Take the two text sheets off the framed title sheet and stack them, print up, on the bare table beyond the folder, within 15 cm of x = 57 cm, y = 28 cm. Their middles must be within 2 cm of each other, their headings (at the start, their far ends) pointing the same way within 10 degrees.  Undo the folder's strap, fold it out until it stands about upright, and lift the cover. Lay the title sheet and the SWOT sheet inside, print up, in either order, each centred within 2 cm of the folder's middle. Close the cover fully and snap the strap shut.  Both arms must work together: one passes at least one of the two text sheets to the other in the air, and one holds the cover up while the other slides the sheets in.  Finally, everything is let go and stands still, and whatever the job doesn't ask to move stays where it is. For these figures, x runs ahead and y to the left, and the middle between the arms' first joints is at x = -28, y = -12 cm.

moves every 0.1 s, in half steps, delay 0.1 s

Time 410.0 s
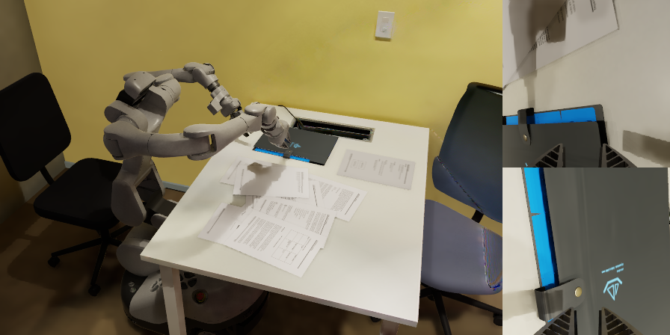C535 R538778696540573556537431563017e455715579 L496781723559567455447574541026e363728769

hold
hold
hold
hold
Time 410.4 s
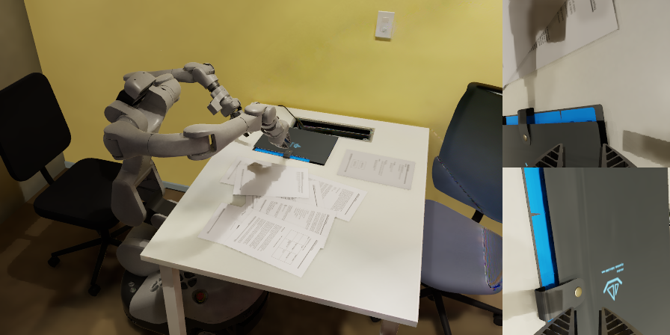C535 R538778696540573556537431563017e455715579 L496781723559567455447574541026e363728769

hold
hold
hold
hold
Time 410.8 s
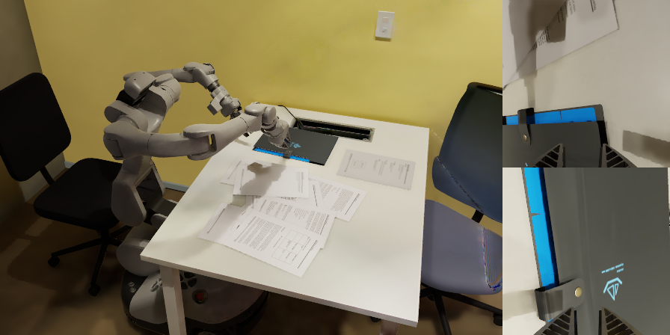C535 R538778696540573556537431562017e455715579 L496781723559567455447574541026e363728769

done
